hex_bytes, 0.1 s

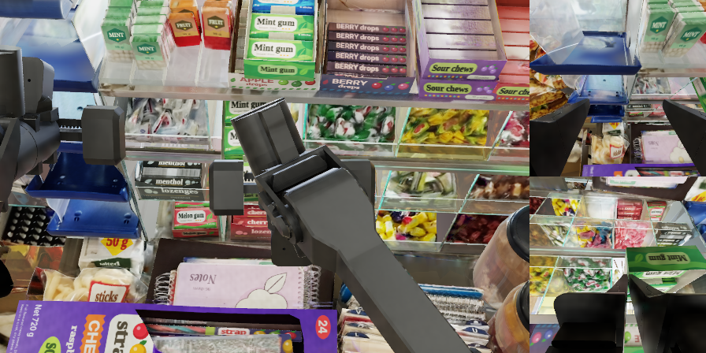R 30 691 445, -1 75 66, -100 0 -1, 1. L -242 624 482, 6 64 76, 100 -2 -7, 86. Camera 1061, 0 84 54, 100 0 0

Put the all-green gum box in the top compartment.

73E8258C68017B9823FFF800800800800800800000
